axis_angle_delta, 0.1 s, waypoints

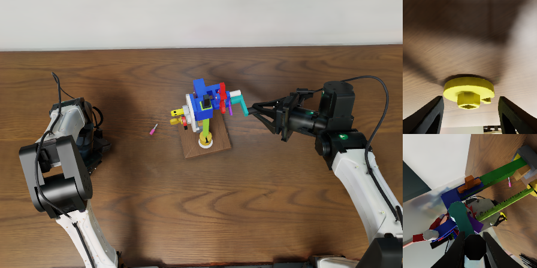R 388 -106 249, 46 82 -35, -47 -11 -88, 16. L 303 397 24, -40 29 -87, -57 -82 -1, 50. Camera 50 42 932, 38 -1 -93, -3 -100 0

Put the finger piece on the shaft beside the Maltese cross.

right position: 0.0 0.0 0.0; rotation: 0.93 -0.36 0.02 0.3; gripper: 0.0
left position: -0.4 0.4 -0.1; rotation: -0.20 0.95 -0.24 1.0; gripper: 5.1
